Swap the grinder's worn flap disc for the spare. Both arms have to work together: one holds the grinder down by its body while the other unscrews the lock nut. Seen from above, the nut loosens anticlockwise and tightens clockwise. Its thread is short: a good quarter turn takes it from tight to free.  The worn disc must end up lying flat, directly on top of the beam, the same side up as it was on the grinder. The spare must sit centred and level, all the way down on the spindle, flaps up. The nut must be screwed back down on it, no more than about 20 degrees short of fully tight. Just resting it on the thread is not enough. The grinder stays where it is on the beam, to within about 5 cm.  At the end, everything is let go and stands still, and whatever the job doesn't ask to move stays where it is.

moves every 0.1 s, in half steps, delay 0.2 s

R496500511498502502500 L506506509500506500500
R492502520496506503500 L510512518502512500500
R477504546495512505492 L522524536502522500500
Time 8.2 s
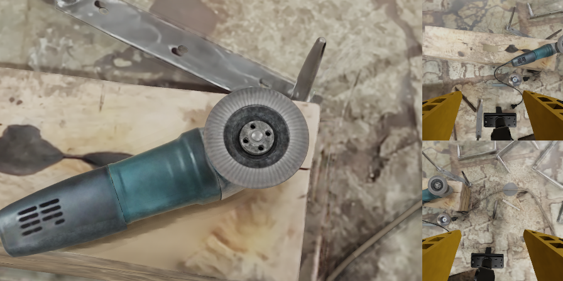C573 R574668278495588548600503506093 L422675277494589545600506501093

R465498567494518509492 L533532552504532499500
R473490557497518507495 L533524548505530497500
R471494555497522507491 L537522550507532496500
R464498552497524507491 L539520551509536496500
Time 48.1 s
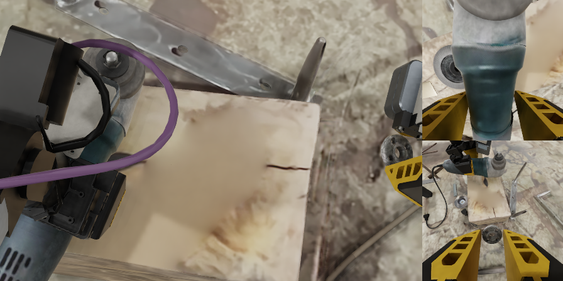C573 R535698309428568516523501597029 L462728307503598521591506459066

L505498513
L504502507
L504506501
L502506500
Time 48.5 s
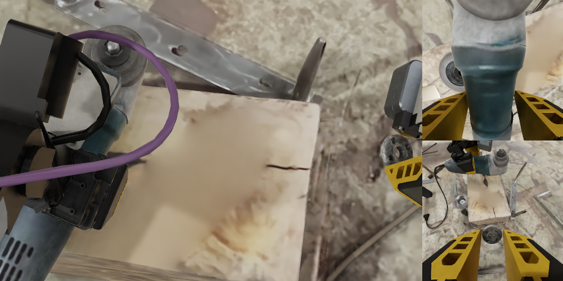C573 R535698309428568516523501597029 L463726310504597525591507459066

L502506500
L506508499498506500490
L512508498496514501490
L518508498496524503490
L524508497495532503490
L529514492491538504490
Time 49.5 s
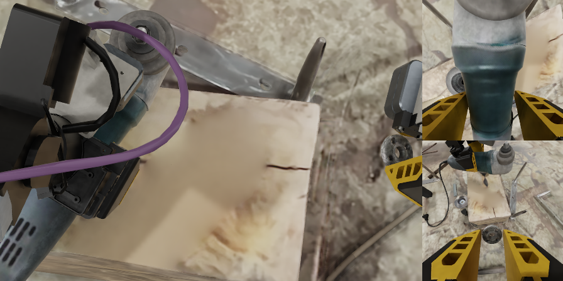C573 R535698309428568516523501597029 L468722313508596528582509444066

L526536470481544508490
L527532472483544508490
L528530470483544506490
L528532470483544506490
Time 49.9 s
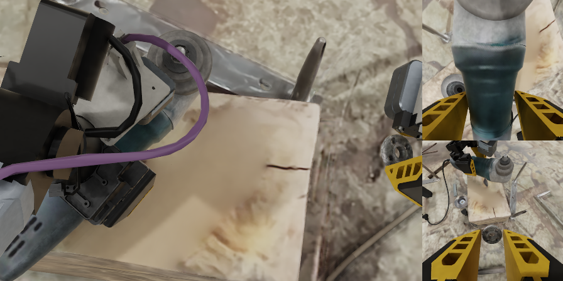C573 R535698309428568516523501597029 L471723313510597524570510430066

L530534465480544504490
L529536461478544504490
L528536459478544504490
L526540458478544504490
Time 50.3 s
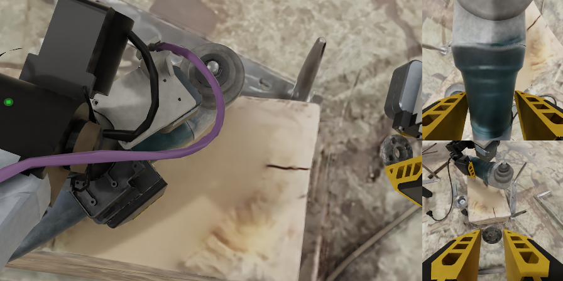C573 R535698309428568516523501597029 L475723313513597523557512418066

L526546458478542504490
L520552459478534503490
L514556460478524503490
L508558461478516503490
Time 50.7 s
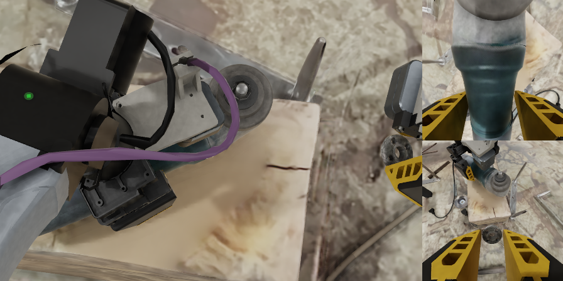C573 R535698309428568516523501597029 L479724313515597520542512410066

L504558462478512503490
L503558465478510503490
L503560465478510503490
L505562464478508503490
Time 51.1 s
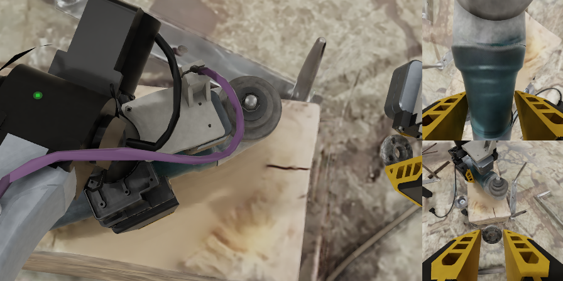C573 R535698309428568516523501597029 L479725313515597520539512409066

L502564463478508501490
L502564463478508501490
L502566461478508501490
L502568459478508503490
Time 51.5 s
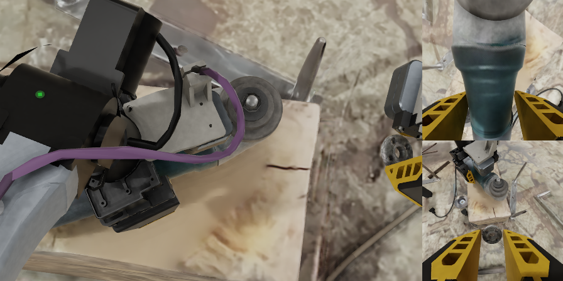C573 R535698309428568516523501597029 L479726313515597520539513409066

L501568457476508503490
L501564457476508503490
L502560459478506501490
L502558459478506501490
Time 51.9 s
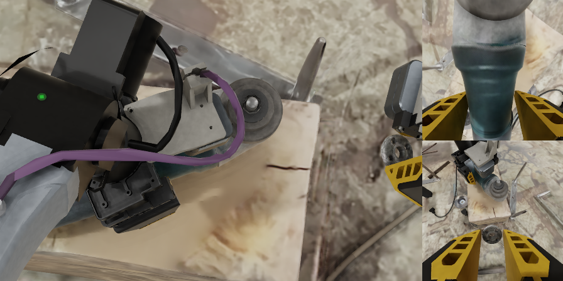C573 R535698309428568516523501597029 L479727313515597520538513409066

L502558459478506503490
L500550459478506503490
L501534467482506502490
L501516477488504500490
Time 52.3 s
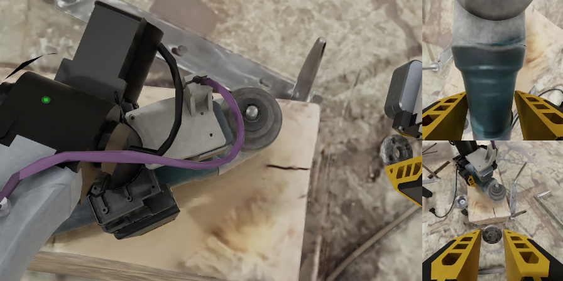C573 R535698309428568516523501597029 L479731312515597517537510408066

L501504484492502500490
L501504484492500500490
L501504484492500500490
L499504484492500500490
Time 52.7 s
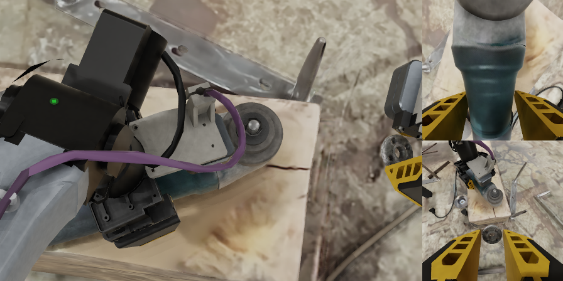C573 R535698309428568516523501597029 L480734310515598514536508407066

L500500480492500500490
L501498477494502499490
L501496477
L498494480
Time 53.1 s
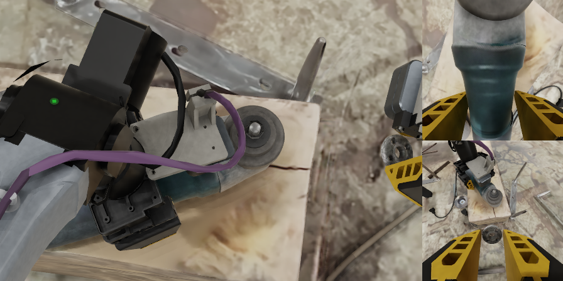C573 R535698309428568516523501597029 L480734309516598511535505406066

L499494476496500503490
L498496472
L500496471
L498498472
L498500472495502503490
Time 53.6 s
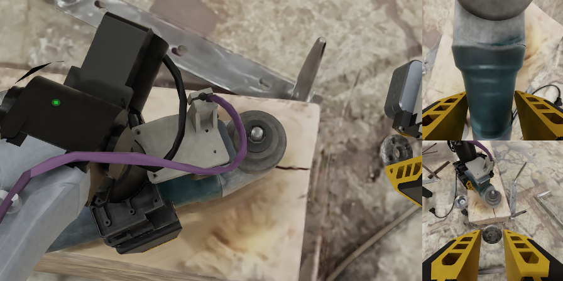C573 R535698309428568516523501597029 L480734308516598511535505406066

L498504470493502504490
L498506472493502504490
L498508472493500506490
L499510474491500506490
L499514474491500506490
L499512474491502506490
L499512474491502506490
L499512474491502506490
L499512476493500506490
L499512476493500506490
L499512476493502504490
L499512478493502504490
L499512478493500504490
L499510484495500503490
L500508490
L500508490495500503524
L500508490495500503524
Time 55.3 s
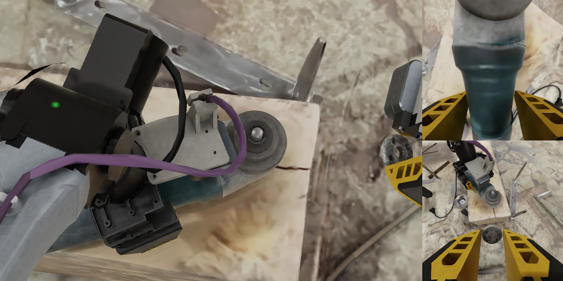C573 R535698309428568516523501597029 L480734308516598512535505406066

L500508490495500503521
L480512500498496509500
L476512501498496509500
L476512501498496509500
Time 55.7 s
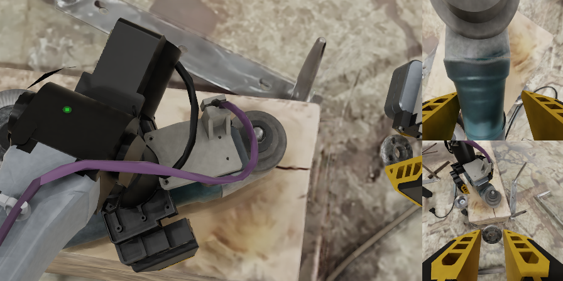C573 R535698309428568516523501597029 L484734307519598510533504406089

L478512501498496509500
L480492502503496505500
L484470503507498505500
L485442505515498501500
L487416507522496497500
L486398503527494492500
L483398497529492492500
